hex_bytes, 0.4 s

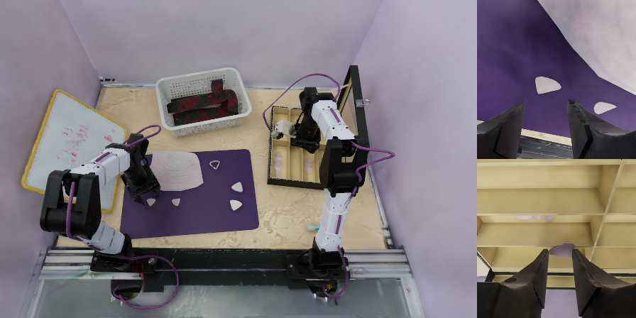R 303 902 559, 1 100 -1, 10 1 99, 26. L -270 956 376, 1 100 0, 83 0 55, 44. Camera 990, 4 87 49, 100 -4 0

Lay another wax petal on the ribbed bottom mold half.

7FE80D8EF800800800C6A7F48048A17FF7FD85B807
